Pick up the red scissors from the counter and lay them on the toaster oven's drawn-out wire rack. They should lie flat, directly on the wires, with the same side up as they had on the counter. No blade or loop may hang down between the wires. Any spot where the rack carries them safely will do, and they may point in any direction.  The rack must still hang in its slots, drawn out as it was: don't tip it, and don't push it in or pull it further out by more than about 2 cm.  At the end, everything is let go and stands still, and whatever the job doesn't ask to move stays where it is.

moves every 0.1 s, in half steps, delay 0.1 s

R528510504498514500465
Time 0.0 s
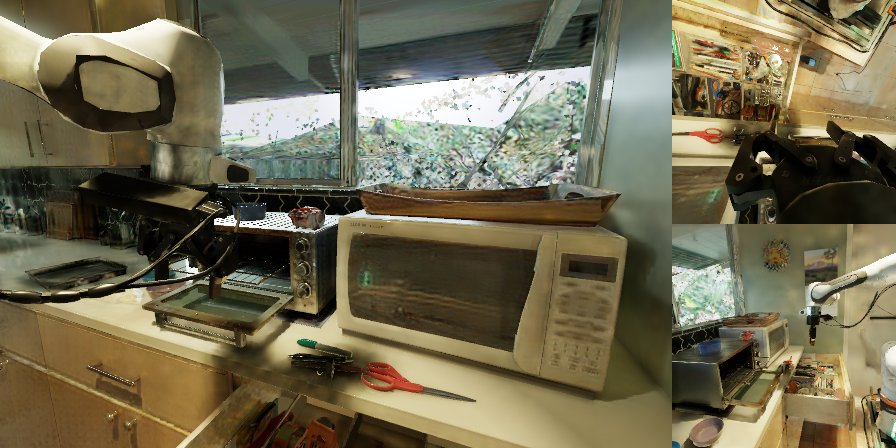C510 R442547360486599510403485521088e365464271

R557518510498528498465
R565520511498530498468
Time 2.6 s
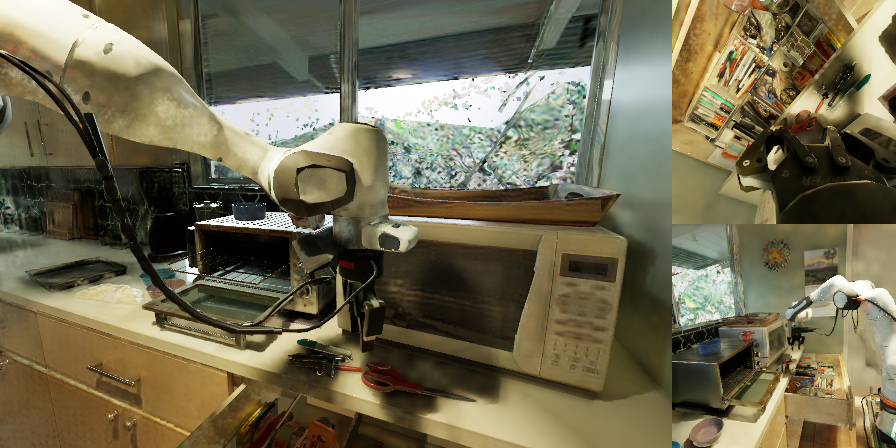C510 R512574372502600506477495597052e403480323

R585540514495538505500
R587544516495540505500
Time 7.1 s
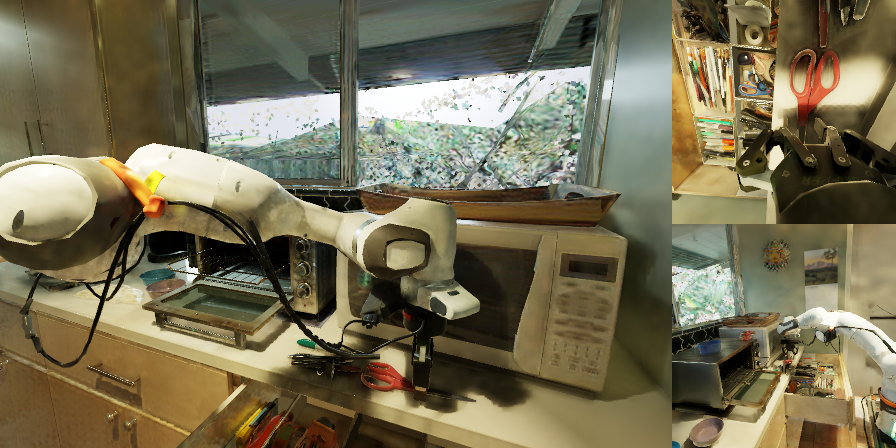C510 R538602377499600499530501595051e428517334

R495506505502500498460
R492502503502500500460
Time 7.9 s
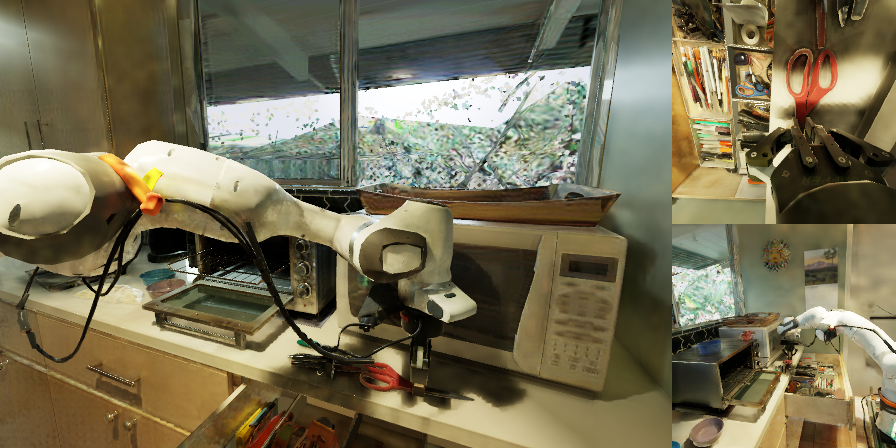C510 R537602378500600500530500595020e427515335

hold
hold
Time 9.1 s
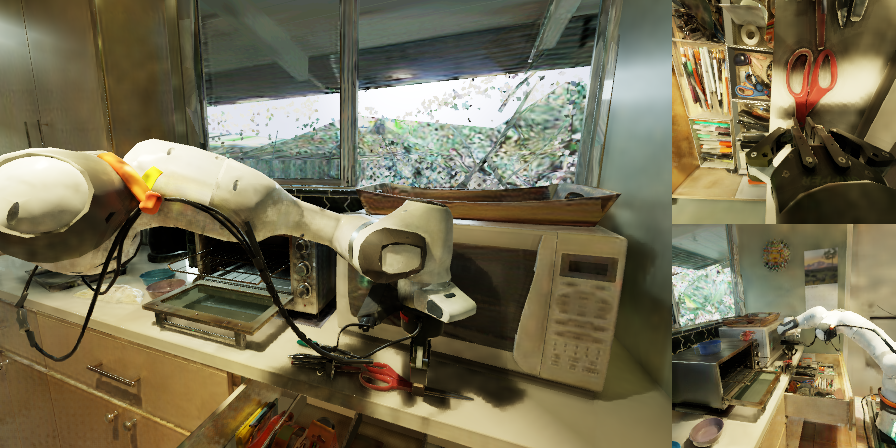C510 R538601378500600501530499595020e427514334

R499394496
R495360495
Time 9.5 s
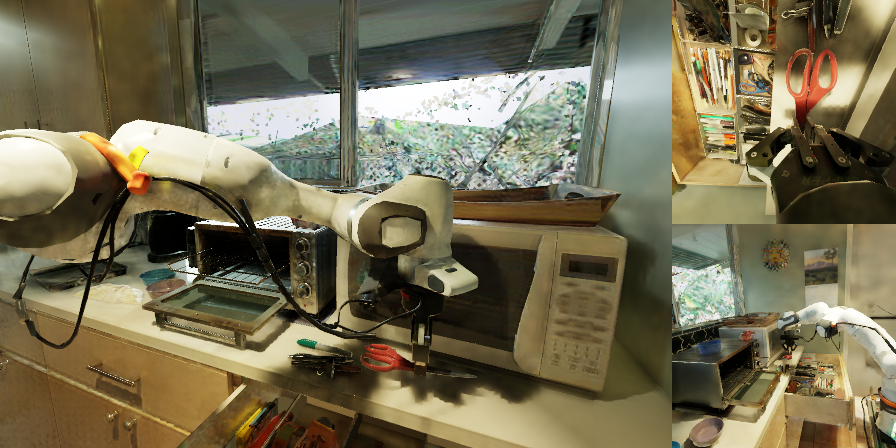C510 R537585379501600501529498596020e425509333

R460344513497506504490
R447356521495506503490
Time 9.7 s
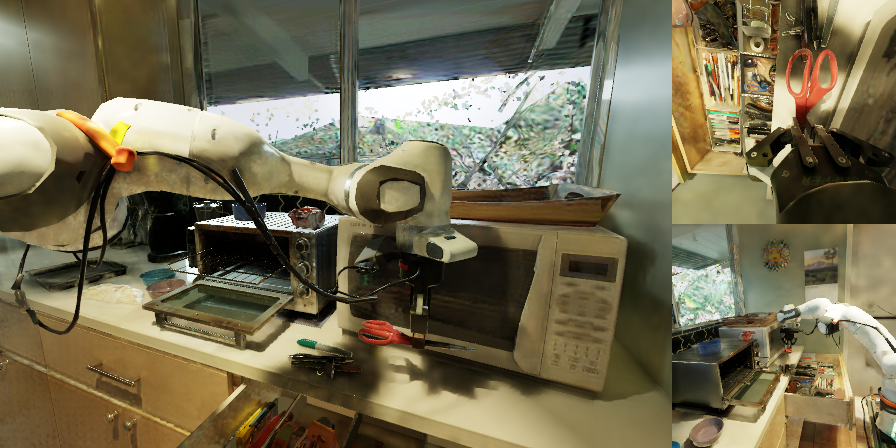C510 R535572379501600502529498596020e423505331

R422380538495508503490
R402398549494508503490
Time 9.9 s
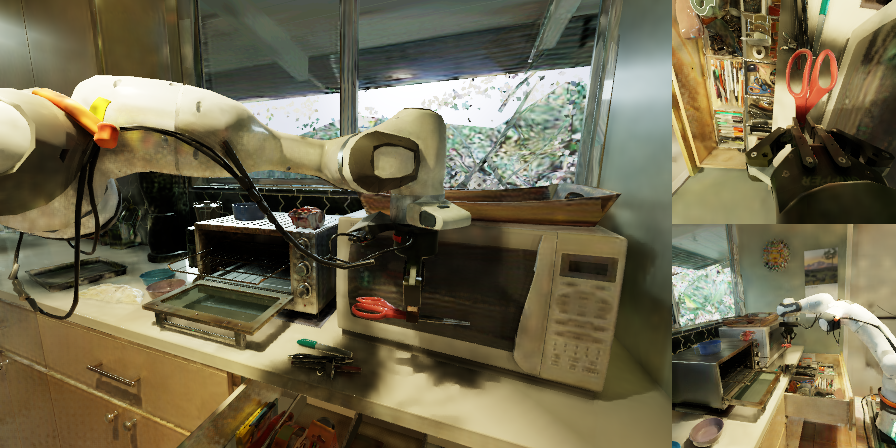C510 R531562382501600503530497595020e421501331

R396430552494508503490
R395458546495506503490
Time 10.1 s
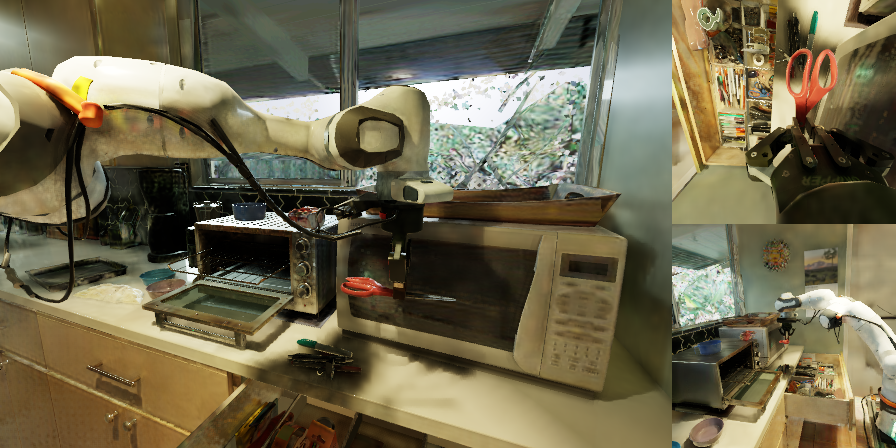C510 R525554387502600502531498595020e416496332

R398476536495506505490
R425490518497506504490
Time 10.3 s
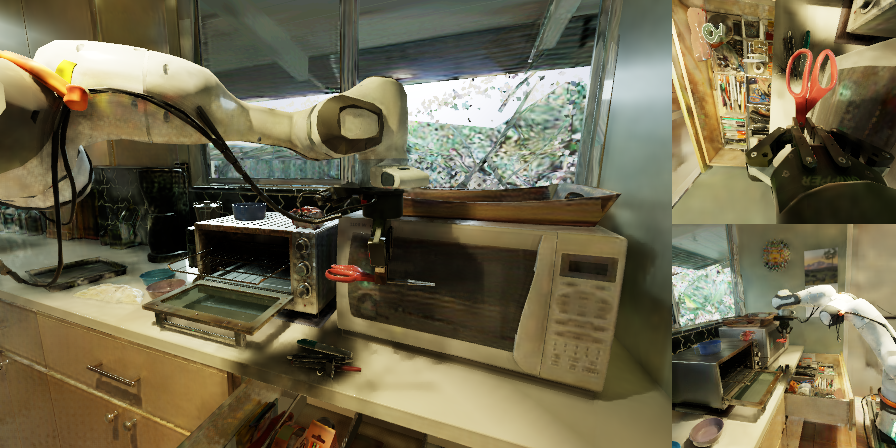C510 R517552391501600501531499595020e411492333

R431496519498508502490
R432500523500508500490
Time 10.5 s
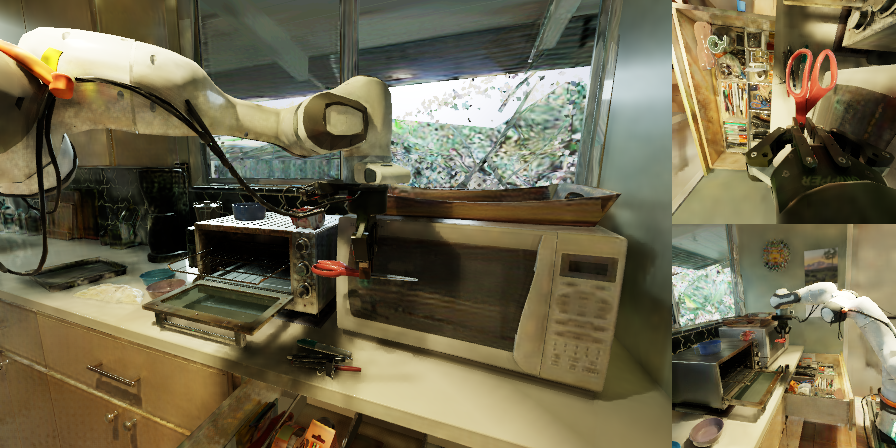C510 R510551394500600500531500595020e407488333

R423500532500508500490
R438498528500506500490
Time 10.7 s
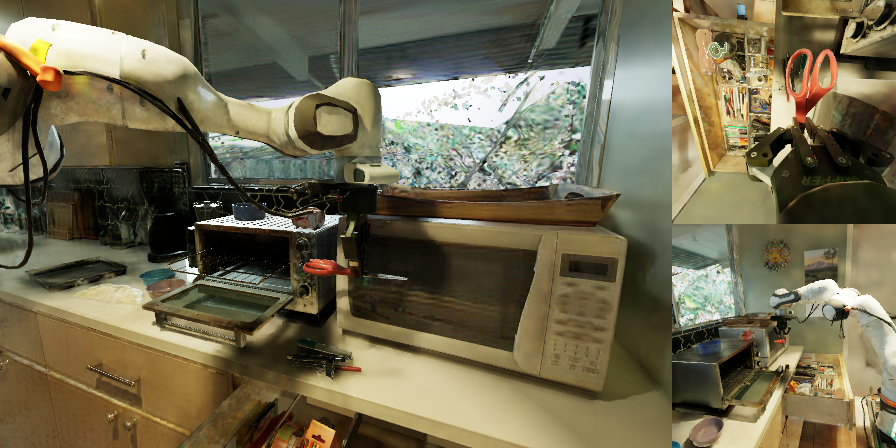C510 R506551396499600500532500595020e404486333

R433496529500508500490
R433496529500508498490
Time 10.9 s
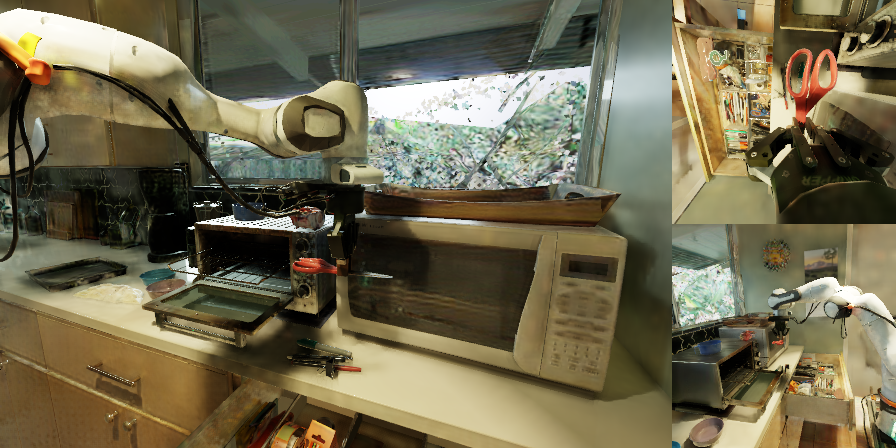C510 R499551400499600500532501595020e400484333

R427498534500508498490
R442498526500508498490
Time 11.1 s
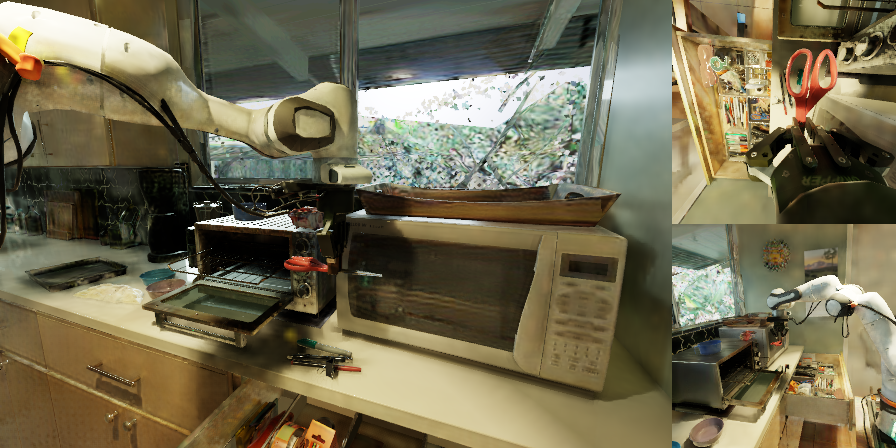C510 R495552402499600500532501595020e398482332

R439496530500508498490
R437496530500508498490
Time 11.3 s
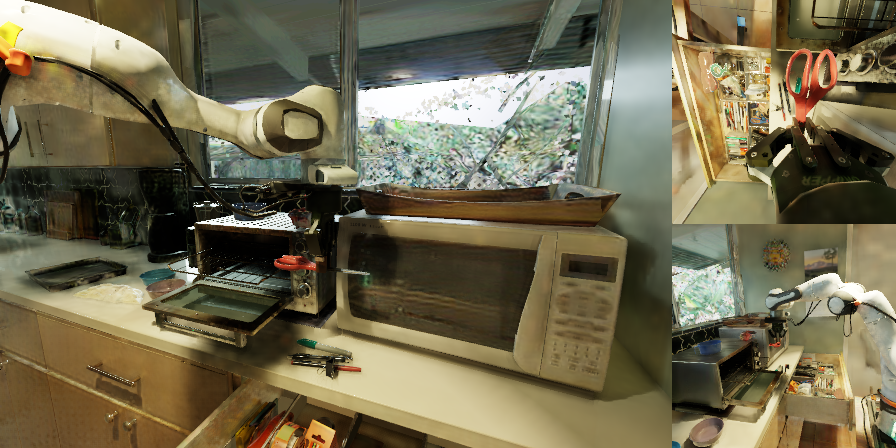C510 R490552405499600499533501595020e395480332

R431496535500508498490
R446496529500508498490
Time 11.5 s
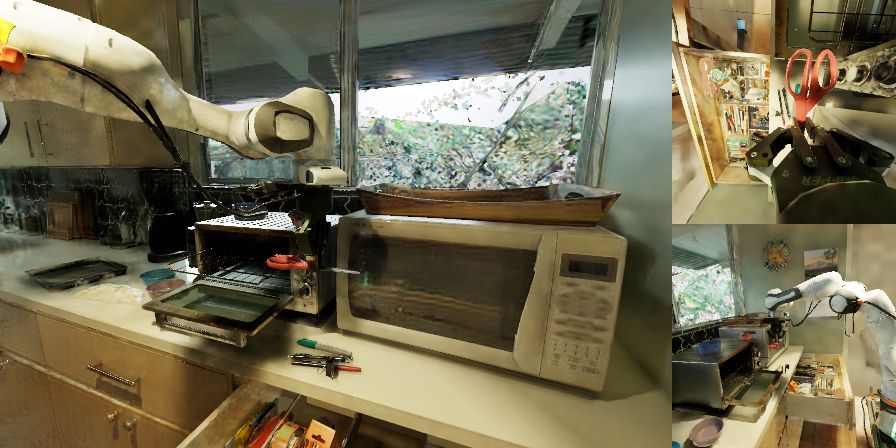C510 R484552408499600499533501594020e393479331

R443494533502508498490
R441494534502508498490
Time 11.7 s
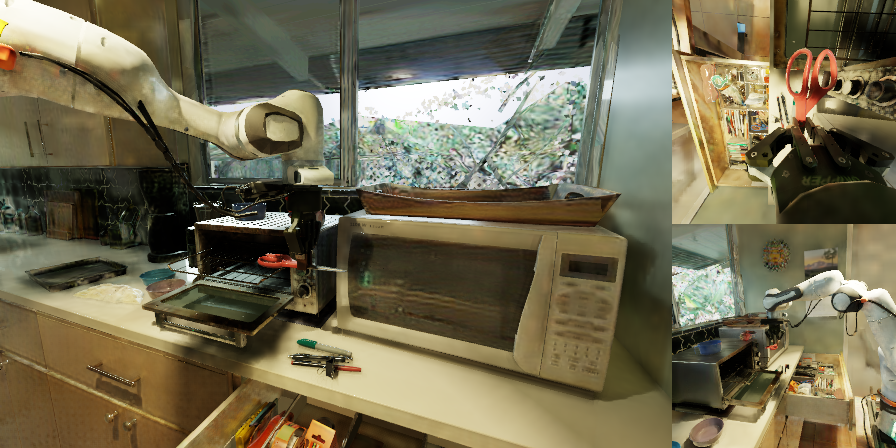C510 R478552411499600499534501594020e390478331

R432494539502508498490
R445494533502508498490
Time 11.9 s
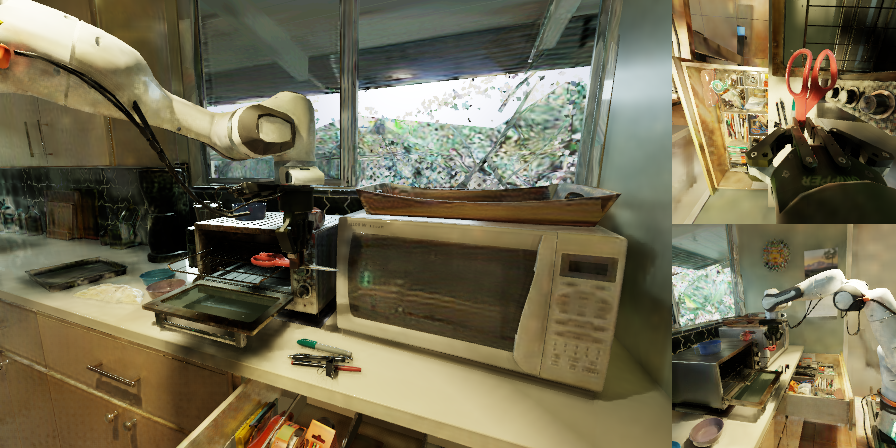C510 R474553413499600499534501594020e388477330

R443494534502508498490
R442494536502510498490
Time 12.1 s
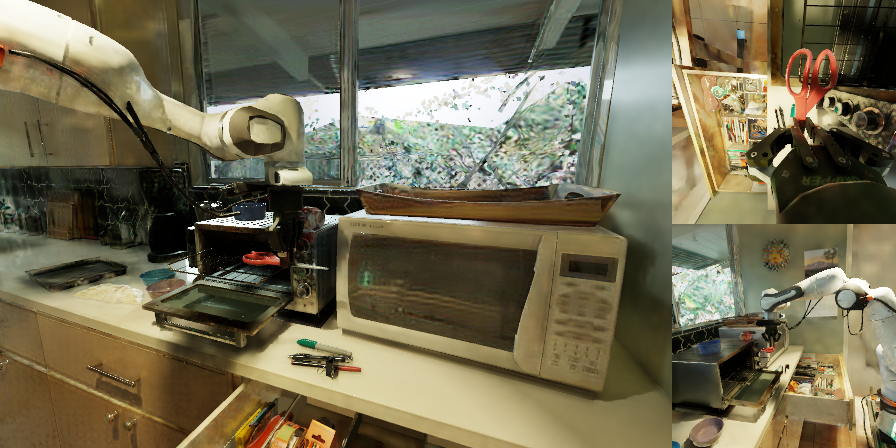C510 R468553416499600499534501594020e386476330

R436494542500510498490
R449492533501508496490
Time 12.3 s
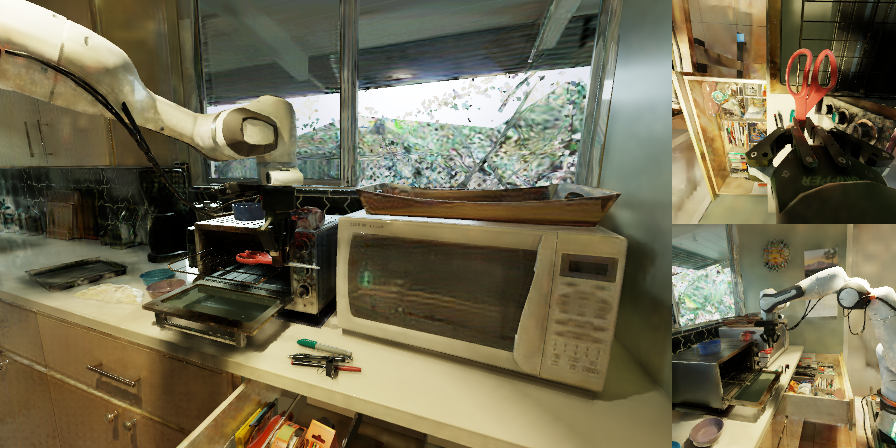C510 R462553420498600499535502594020e384475330

R447492535501508496490
R444494537503508496490
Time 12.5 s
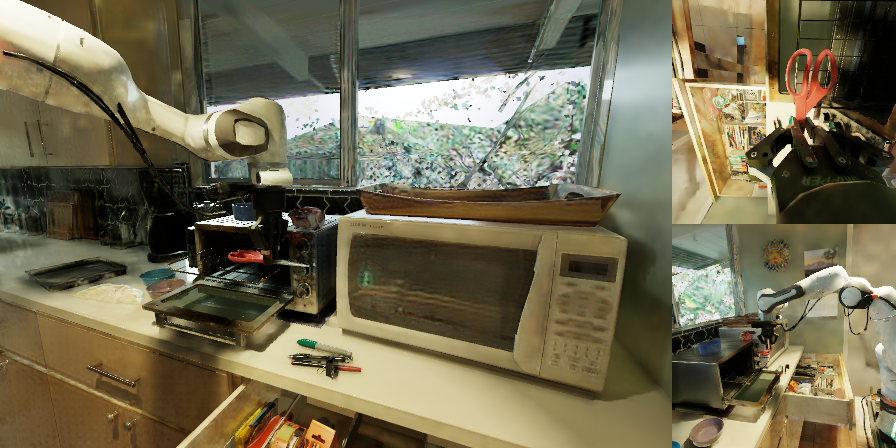C510 R458553422499600499535502594020e383475330

R436494542502510498490
R451492534502510498490
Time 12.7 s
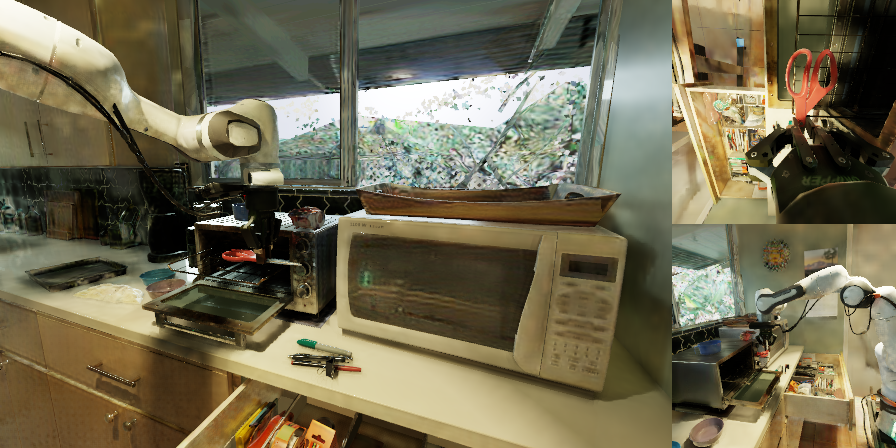C510 R452553425499600499535501594020e382474330

R451492536502510498490
R448492539502510498490
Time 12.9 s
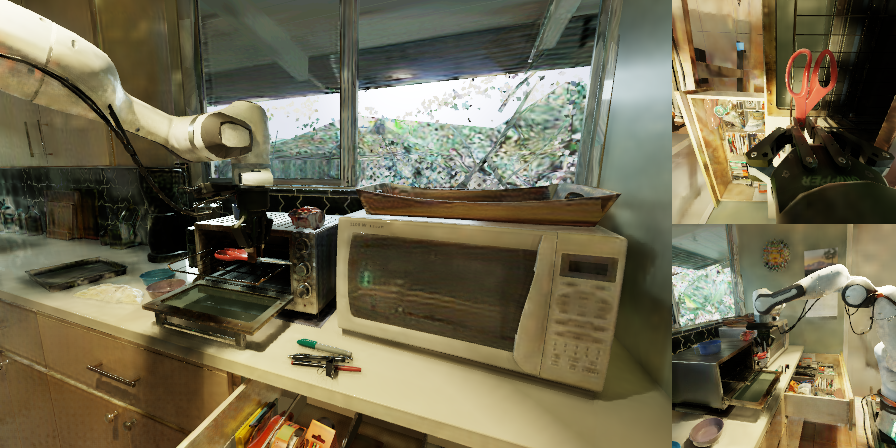C510 R447553428499600499536501593020e380474330

R439494544502510498490
R453494536503508496490
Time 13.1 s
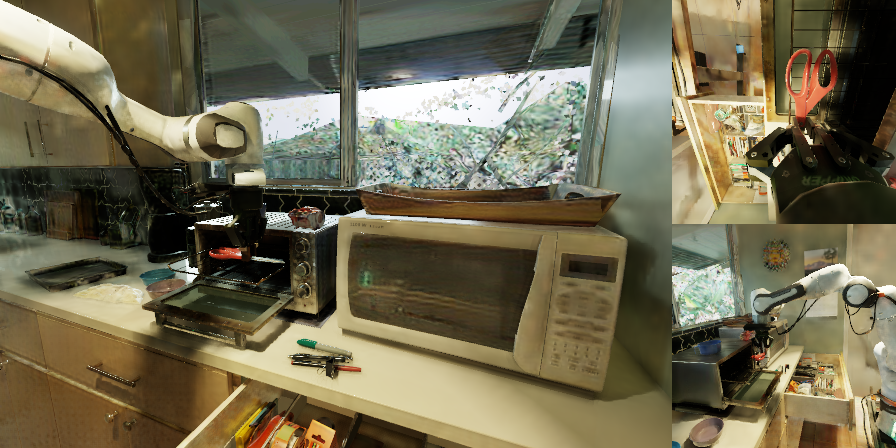C510 R441553432499600499536501593020e379474330

R450494540503508496490
R450496540502510498490
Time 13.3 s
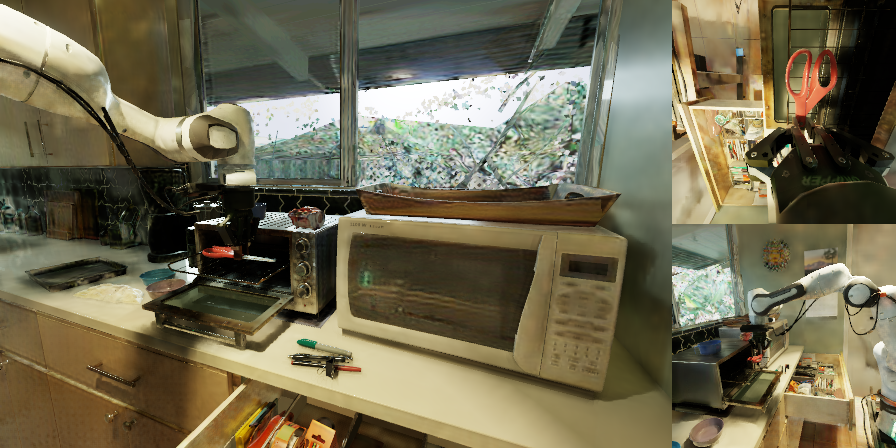C510 R437554434499600499536501593020e378474330

R448496539502510498490
R468494530500510498490
